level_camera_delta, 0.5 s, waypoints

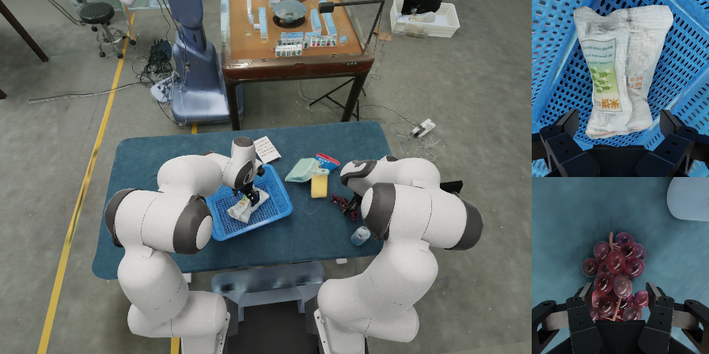R 346 1110 450, -26 96 -13, -59 -26 -77, 54. L -111 1062 473, -7 97 -22, 81 -8 -58, 85. Camera 1146, -1 88 48, 100 2 0

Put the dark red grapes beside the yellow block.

R500500500501500499531 L500500500500500500500
